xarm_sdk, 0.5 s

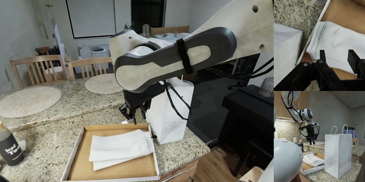R 424 195 249, -3 -18 -98, -2 98 -18, 42. Camera 18 434 649, 76 -43 -49, -49 -87 0
arm.set_servo_cartesian([423.7, 195.2, 249.3, -169.9, -2.1, -179.4])
arm.set_gripper_position(393)

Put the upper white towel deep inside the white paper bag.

arm.set_servo_cartesian([449.4, 253.4, 212.3, -163.2, 5.4, -183.1])
arm.set_gripper_position(394)
